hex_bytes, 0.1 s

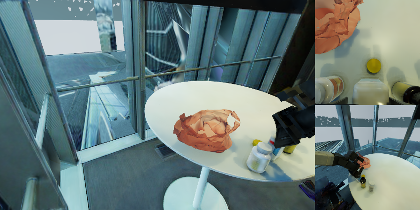R 438 357 390, -29 83 47, 87 3 50, 74. Camera 440, 1 49 87, 100 -2 0

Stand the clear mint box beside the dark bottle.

8387F76D480B883808029
